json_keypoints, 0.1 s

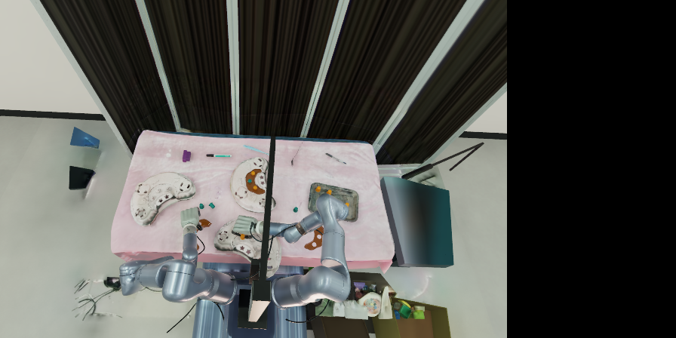R 265 58 67, -37 9 -92, 24 97 0, 17, tips -18 97 114, -36 116 137, -40 79 98, -50 82 79, -68 78 74. L 330 267 59, 11 -32 -94, 96 29 1, 59, tips -9 82 127, 6 134 142, 15 78 86, 28 81 72, 46 79 68. Camera -146 24 1382, 51 0 -86, 4 -100 3
{"right": {"points": [309.7, 46.2, 177.5, 261.0, 39.7, 66.5, 269.8, 75.4, 66.6], "thumb": [-18.4, 97.1, 114.0], "index": [-35.9, 116.2, 137.2], "middle": [-39.8, 78.6, 97.7], "ring": [-50.5, 82.4, 78.7], "little": [-68.2, 78.0, 73.8]}, "left": {"points": [317.8, 305.7, 171.8, 368.3, 278.9, 59.1, 292.6, 255.5, 58.6], "thumb": [-8.7, 82.2, 127.2], "index": [5.5, 133.8, 142.2], "middle": [14.8, 77.6, 86.3], "ring": [27.6, 80.6, 72.2], "little": [46.0, 78.8, 68.2]}}

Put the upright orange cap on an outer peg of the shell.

{"right": {"points": [308.0, 47.5, 177.5, 260.2, 44.6, 66.5, 267.0, 72.7, 66.7], "thumb": [-18.5, 97.0, 114.3], "index": [-35.9, 116.1, 137.2]}, "left": {"points": [317.9, 305.2, 171.2, 367.9, 277.9, 58.6, 293.0, 255.0, 58.1], "middle": [14.8, 77.6, 86.2], "ring": [27.5, 80.6, 72.2]}}
